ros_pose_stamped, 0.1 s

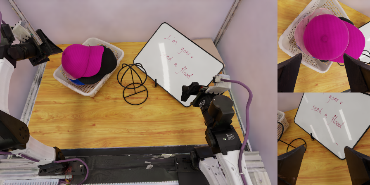R 262 -283 242, 98 3 -22, -3 -96 -27, 85. L 438 329 283, 76 -28 -59, 8 -86 51, 85. Camera -84 -48 847, 49 0 -87, -3 -100 -1
right_pose: {position: {x: 0.2618, y: -0.2835, z: 0.2418}, orientation: {x: -0.775, y: 0.095, z: -0.618, w: 0.097}}
right_gripper: {position: 0.0852}
left_pose: {position: {x: 0.4378, y: 0.3288, z: 0.2827}, orientation: {x: 0.878, y: 0.146, z: 0.395, w: 0.225}}
left_gripper: {position: 0.0852}

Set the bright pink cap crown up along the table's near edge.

right_pose: {position: {x: 0.2618, y: -0.2835, z: 0.2419}, orientation: {x: -0.775, y: 0.095, z: -0.618, w: 0.097}}
left_pose: {position: {x: 0.4450, y: 0.3324, z: 0.2978}, orientation: {x: 0.873, y: 0.148, z: 0.397, w: 0.242}}
